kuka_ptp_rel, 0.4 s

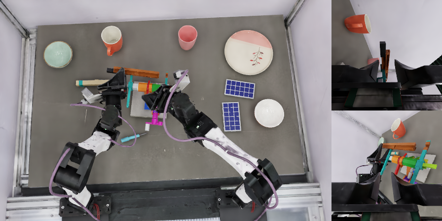R joints 40 90 69 1 1 51, 361 32 245, 71 60 -36, 19 -65 -73, 33. L joints -25 104 43 63 -27 -88, 471 135 193, 100 3 1, -1 -3 100, 50. Camera -14 -11 1441, 26 -1 -97, -5 -100 0

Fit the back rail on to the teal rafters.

R: GRIP(33.1)
L: PTP_REL {A1 0.13, A2 -0.05, A3 -0.10, A4 0.07, A5 0.21, A6 -0.01}
L: GRIP(49.9)
